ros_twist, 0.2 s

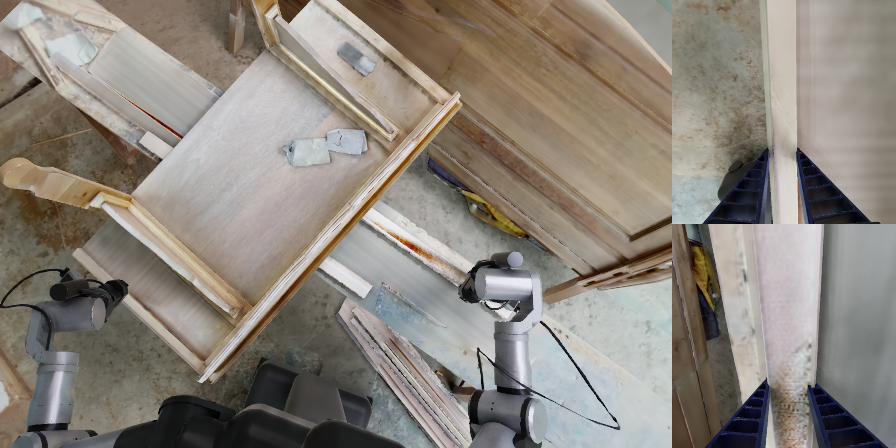R 476 -276 19, 7 -6 -100, -96 27 -9, 36. L 116 592 4, 15 15 -98, 93 -35 9, 28. Camera 278 97 1220, 18 2 -98, 34 -94 5

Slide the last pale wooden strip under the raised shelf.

right_twist: {linear: {x: 0.071, y: 0.260, z: 0.005}, angular: {x: 0.25, y: -0.12, z: 0.02}}
right_gripper: {position: 0.000}
left_twist: {linear: {x: 0.000, y: 0.000, z: 0.000}, angular: {x: 0.00, y: 0.00, z: 0.00}}
left_gripper: {position: 0.000}
